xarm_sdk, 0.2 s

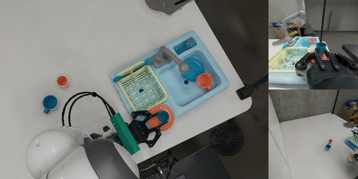R 360 -193 139, 7 -98 -21, -100 -7 0, 36. Camera 284 -49 1097, 22 -11 -97, -45 -89 0
arm.set_servo_cartesian([360.1, -193.4, 138.9, -179.0, -77.8, -87.2])
arm.set_gripper_position(352)

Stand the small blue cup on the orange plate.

arm.set_servo_cartesian([367.1, -194.7, 133.7, -177.2, -79.2, -88.9])
arm.set_gripper_position(1)
